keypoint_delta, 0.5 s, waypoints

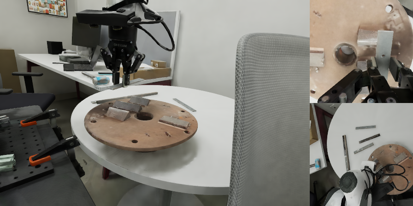R -88 121 489, -3 100 -1, -92 -2 39, 22. Camera 298, 3 34 94, 100 -9 0

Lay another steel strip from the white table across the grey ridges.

R510538506485500512525501493
